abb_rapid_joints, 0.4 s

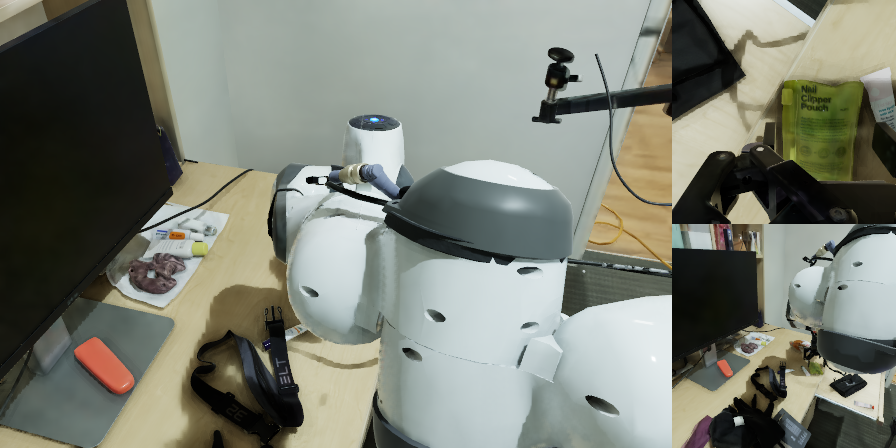R joints -146 -75 114 -112 83 116 -20, 498 -272 31, -2 3 -100, 79 61 0, 73. Camera 284 386 779, 29 -71 -64, -92 -38 0
MoveAbsJ [-146.0,-74.6,114.0,-112.2,83.5,116.4,-20.2], vmax, fine, tool0;
g_MoveTo 72.7;

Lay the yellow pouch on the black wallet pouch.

MoveAbsJ [-147.2,-77.8,115.4,-109.9,87.0,118.6,-21.7], vmax, fine, tool0;
g_MoveTo 72.9;
